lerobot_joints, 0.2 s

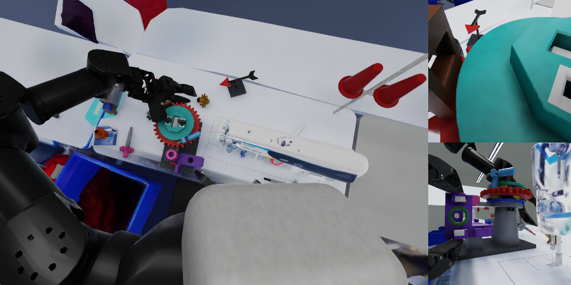R joints 20 -26 49 -100 -83 5 27, 182 134 94, 48 88 1, 2 0 -100, 77. L joints -72 65 -101 -82 -23 -33 -15, 463 230 80, 27 -58 -77, -46 62 -63, 37. Camera 149 58 863, 20 5 -98, 24 -97 0
{"right_j1.pos": 20.3, "right_j2.pos": -25.8, "right_j3.pos": 48.9, "right_j4.pos": -100.5, "right_j5.pos": -82.9, "right_j6.pos": 5.1, "right_j7.pos": 26.9, "right_grip.pos": 83, "left_j1.pos": -71.7, "left_j2.pos": 64.7, "left_j3.pos": -101.2, "left_j4.pos": -82.4, "left_j5.pos": -22.6, "left_j6.pos": -33.0, "left_j7.pos": -15.1, "left_grip.pos": 40}

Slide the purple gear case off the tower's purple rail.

{"right_j1.pos": 20.3, "right_j2.pos": -25.8, "right_j3.pos": 48.9, "right_j4.pos": -100.5, "right_j5.pos": -82.9, "right_j6.pos": 5.1, "right_j7.pos": 26.9, "right_grip.pos": 68, "left_j1.pos": -72.9, "left_j2.pos": 64.1, "left_j3.pos": -101.2, "left_j4.pos": -81.9, "left_j5.pos": -33.2, "left_j6.pos": -35.4, "left_j7.pos": -9.3, "left_grip.pos": 41}
